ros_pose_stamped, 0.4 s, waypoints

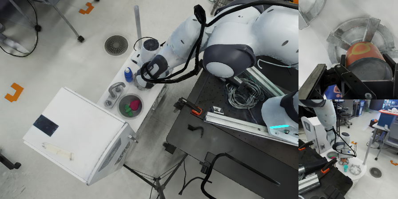R 612 41 50, 7 8 -99, -74 68 0, 63. Camera 355 393 1060, 15 -24 -96, -84 -53 0
pose: {position: {x: 0.6117, y: 0.0407, z: 0.0498}, orientation: {x: -0.402, y: 0.914, z: 0.023, w: 0.050}}
gripper: {position: 0.0635}

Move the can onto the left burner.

pose: {position: {x: 0.6115, y: 0.0407, z: 0.0497}, orientation: {x: -0.402, y: 0.914, z: 0.023, w: 0.049}}
gripper: {position: 0.0863}
